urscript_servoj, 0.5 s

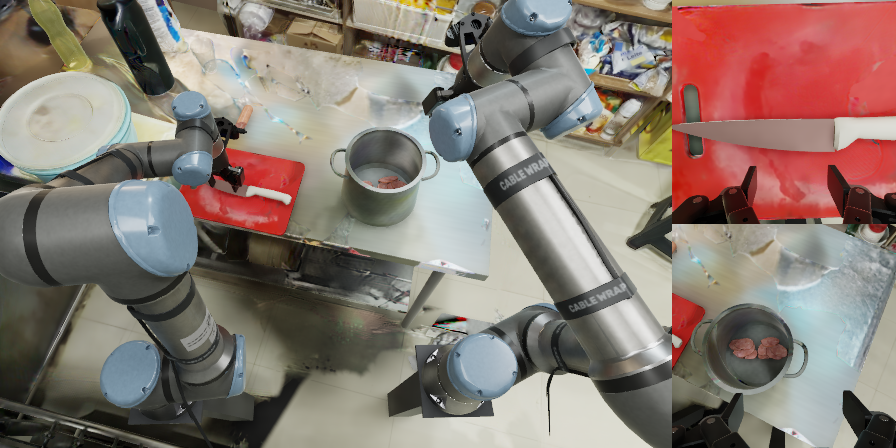R joints -66 -72 -100 -80 87 11, 456 -292 401, 30 7 -95, 21 -98 0, 88. L joints -85 -103 -117 -50 90 21, 509 245 63, 0 0 -100, -27 -96 0, 65. Camera -116 -42 1022, 46 -2 -89, -2 -100 1
servoj([-1.1541, -1.2540, -1.7536, -1.3984, 1.5108, 0.1888]) # right
rq_move(0) # right
servoj([-1.4751, -1.7991, -2.0352, -0.8786, 1.5696, 0.3652]) # left
rq_move(65) # left

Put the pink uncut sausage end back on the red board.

rq_move(1) # right
servoj([-1.4886, -1.8881, -1.9129, -0.9129, 1.5695, 0.3520]) # left
